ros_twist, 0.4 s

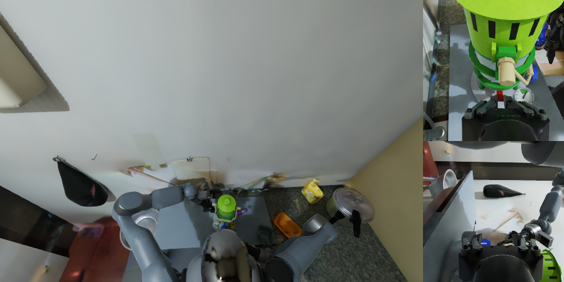R 229 -82 155, 51 86 2, -1 -2 100, 64. L 398 0 155, -12 -52 -84, -98 20 1, 14. Camera -41 38 1313, 70 -3 -72, -5 -100 -1

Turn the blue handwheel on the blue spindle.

right_twist: {linear: {x: 0.000, y: 0.000, z: 0.000}, angular: {x: 0.00, y: 0.00, z: 0.00}}
right_gripper: {position: 0.064}
left_twist: {linear: {x: 0.000, y: 0.000, z: -0.002}, angular: {x: 0.01, y: 0.00, z: 0.00}}
left_gripper: {position: 0.026}
